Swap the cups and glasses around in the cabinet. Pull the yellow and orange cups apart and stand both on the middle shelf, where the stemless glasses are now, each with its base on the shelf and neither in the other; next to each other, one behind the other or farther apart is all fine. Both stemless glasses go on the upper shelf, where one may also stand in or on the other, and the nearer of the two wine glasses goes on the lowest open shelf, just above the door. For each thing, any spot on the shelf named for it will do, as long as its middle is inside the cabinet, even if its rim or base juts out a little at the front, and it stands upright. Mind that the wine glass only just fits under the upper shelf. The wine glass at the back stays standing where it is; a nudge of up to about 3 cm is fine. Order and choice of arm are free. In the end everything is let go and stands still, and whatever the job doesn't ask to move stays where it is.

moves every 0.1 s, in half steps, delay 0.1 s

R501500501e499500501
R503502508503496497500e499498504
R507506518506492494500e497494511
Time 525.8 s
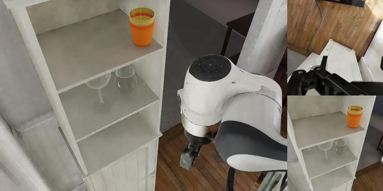C548 R539664340508599508446511417088e646594295

R513510532511484489500e495490520
R516514546515478484500e493488530
R519518558517470480500e491484538
R519522566519464477500e488482544
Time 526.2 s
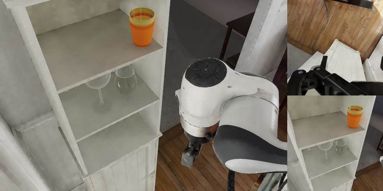C548 R540665344512598514452518414088e645593297

R518522576522460474500e484480548
R515524585525454469500e480480553
R510524590528450466500e477478556
R503522595531444463500e471478558
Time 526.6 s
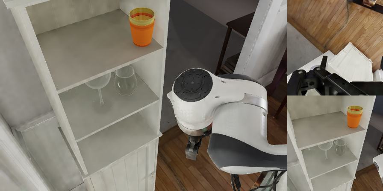C548 R543667355522593530472535411088e642590303

R494520595531440460500e468480558
R484516596533436457500e464480557
R473512594533434454500e458482554
R462508591535432453500e454484553
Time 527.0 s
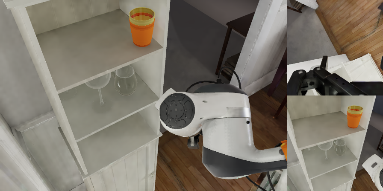C548 R542668370528580553506553415088e637587311

R449504584536430449500e450484549
R435500576537428447500e447486546
R423498565539428446500e444488543
R410498552539428446500e441490538
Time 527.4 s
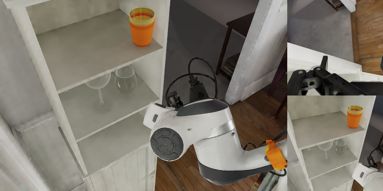C548 R535667383524560576547562437088e629584318

R402498538540428444500e441494532
R396498524540430444500e441496526
R393500510540432444500e442498522
R390500496540434447500e445498519
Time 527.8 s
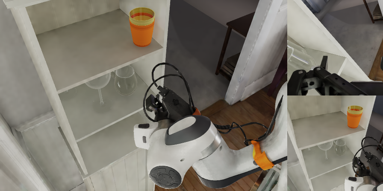C548 R519665389506536593579555473088e620583323

R391504483539436448500e448500514
R393506472539440451500e452502509
R400510462539444454500e456502505
R409512456538448458500e459502502
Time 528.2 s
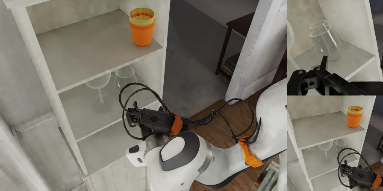C548 R502665387482517597593535511088e611583324

R419514452535452461500e463504501
R429516453531458466500e470504499
R441514454526464470500e477502500
R454514461522470474500e483502500
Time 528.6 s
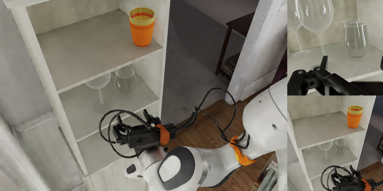C548 R489666379461504592592514538088e604584324

R467512468518476479500e490502502
R480510478512482484500e499500501
R491506489507490490500e504500504
R500504494504494493500
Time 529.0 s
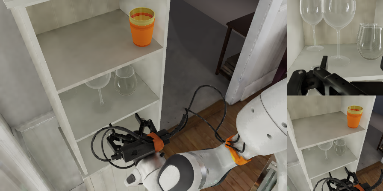C548 R483667375452500588588503548088e601584323

R503502497503496494500
R504502499501496496500
R506502500
R506502500
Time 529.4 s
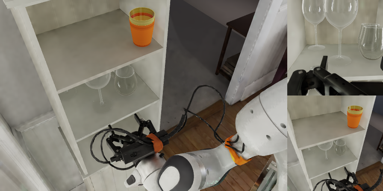C548 R483668374451500587587501549088e601584323

R506502500
R504500499
R504498499
R504494499
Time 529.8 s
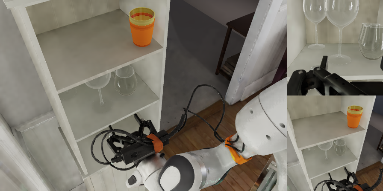C548 R483668374450500587587500550088e601584324

R504494499
R503494500
hold
hold
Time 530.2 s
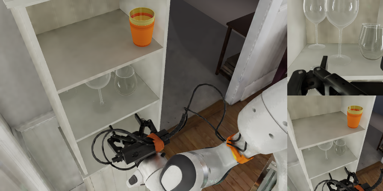C548 R483668374450500587587500550088e602584324

hold
hold
hold
R486502517500500500460
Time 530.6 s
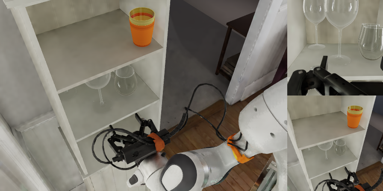C548 R484667374450500586586500550088e602584324

R472500534500500500460
R450498560500502500464
R431496583500502500473
R414498597500504500482
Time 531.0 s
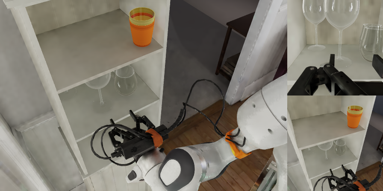C548 R481667378449501586586500551061e601584325

R405500603503504500492
R408504598
R409508590
R423514576
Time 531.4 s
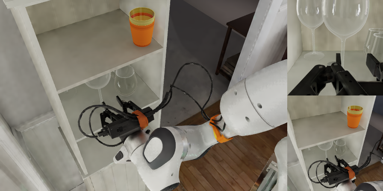C548 R472665393450501587587500550048e594586325

R436516566
R446516556
R453516552
R462514536
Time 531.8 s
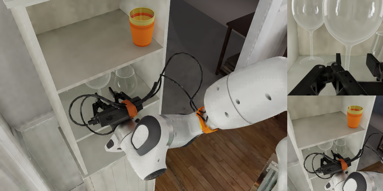C548 R465665402451500587587498549048e587588326

R469514523
R476516510
R479516505497500506500
R482516505497500506500
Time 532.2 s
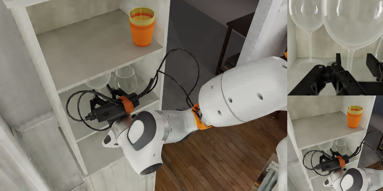C548 R463664405451500587587497549048e584589326

R482516505497500506500
R485514504
R489512503
R493506502
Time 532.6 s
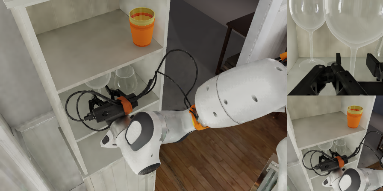C548 R462666406451500587587499549048e582590326

hold
hold
R504496499
R506496497
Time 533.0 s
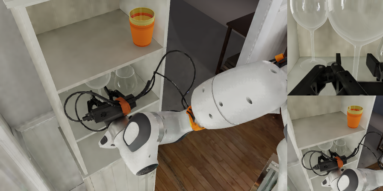C548 R460667406451500587587500549048e580591325

R506498497
R506498497
R506498497
R507498498
R507498498
R507498498
R507498498
R507500498
R506500500
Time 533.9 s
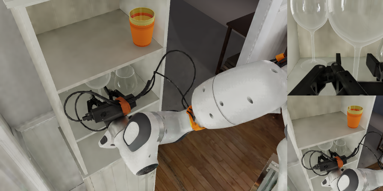C548 R460666406451500587587500549048e581591326

R504500499
hold
hold
hold
